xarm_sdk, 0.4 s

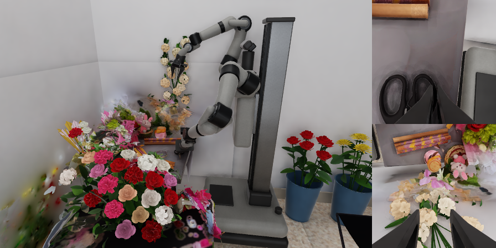R 394 -148 427, 29 0 -96, 96 0 29, 34. L 313 25 18, 13 -69 -71, -98 -18 0, 5. Camera 131 1233 631, 13 -93 -34, -99 -14 0
right.set_servo_cartesian([394.2, -148.1, 426.6, 163.1, -0.1, 90.1])
right.set_gripper_position(319)
left.set_servo_cartesian([313.5, 24.9, 17.9, 179.9, -44.5, -79.6])
left.set_gripper_position(46)

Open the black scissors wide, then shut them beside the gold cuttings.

right.set_servo_cartesian([394.1, -148.2, 426.6, 163.1, -0.1, 90.1])
right.set_gripper_position(328)
left.set_servo_cartesian([315.5, 22.8, 13.2, 180.0, -44.4, -80.0])
left.set_gripper_position(0)
